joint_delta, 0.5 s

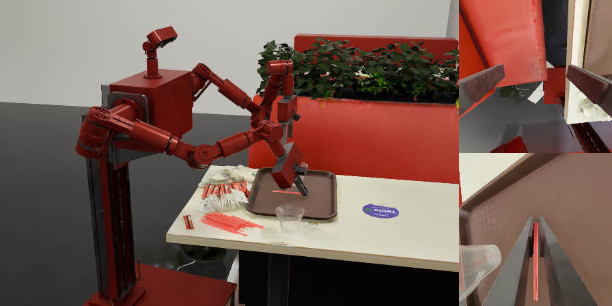R joints -27 111 48 -45 24 72 53, 554 67 29, 43 32 -85, -5 -93 -38, 5. L joints -139 -71 114 -113 -56 141 -53, 400 408 107, 3 -2 -100, 0 -100 2, 94. Camera 902 -1677 818, -32 88 -34, 94 34 0

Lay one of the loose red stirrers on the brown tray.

R500499500497502500494527 L504499500495499501497500
